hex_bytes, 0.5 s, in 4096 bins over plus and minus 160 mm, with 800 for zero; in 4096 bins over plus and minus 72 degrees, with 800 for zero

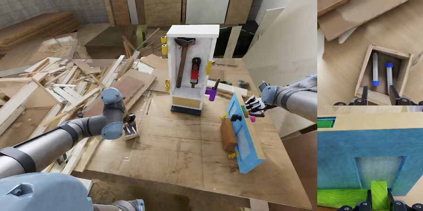R 400 605 455, -70 71 10, 15 1 99, 23. L -259 634 424, -11 98 17, 84 0 54, 35. Camera 734, -8 74 67, 99 10 0

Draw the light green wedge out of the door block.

3BA8155E5800800800FF5800800800800800800982
